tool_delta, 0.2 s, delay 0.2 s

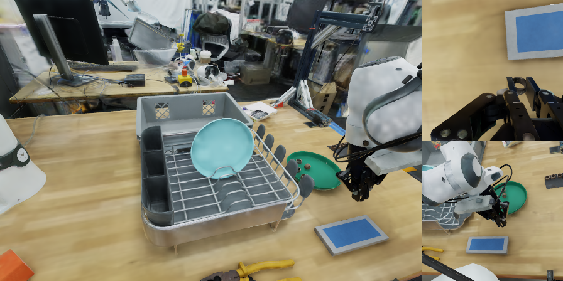R 422 418 362, 26 95 -18, -96 23 -17, 19. Camera 480, 3 58 81, 100 -5 0

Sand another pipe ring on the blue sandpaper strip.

R551507511492509469481
